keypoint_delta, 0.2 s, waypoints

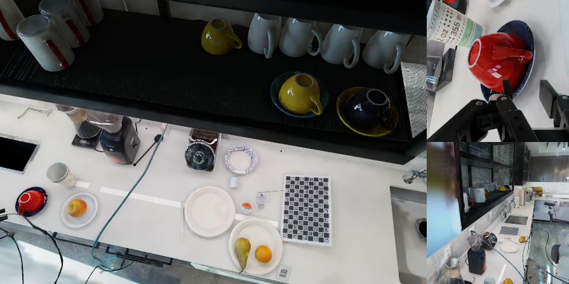R -893 1152 274, 78 39 49, -7 83 -55, 34. Camera 1199, -1 88 47, 100 1 0

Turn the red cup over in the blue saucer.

R503502485488497514503485513
